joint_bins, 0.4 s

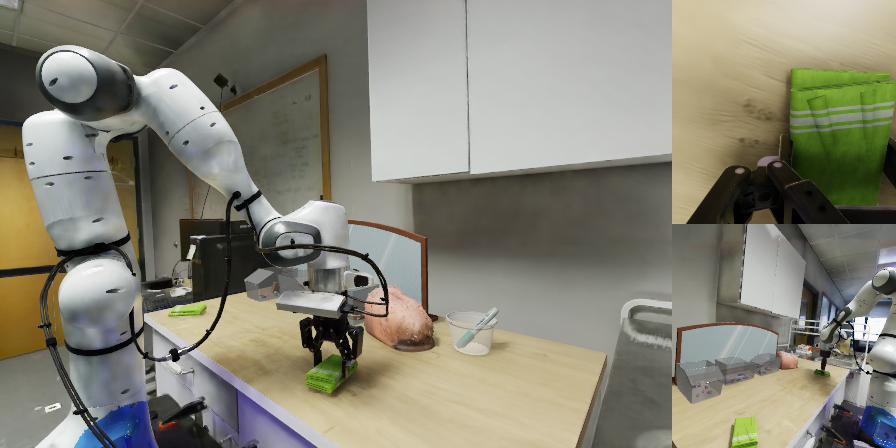R joints -15 -11 -20 -154 -7 144 -43, 336 -234 26, 1 0 -100, -22 97 0, 64. Camera -133 -703 352, 72 69 -4, 69 -72 -3

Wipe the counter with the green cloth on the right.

121 155 120 160 149 121 98 156
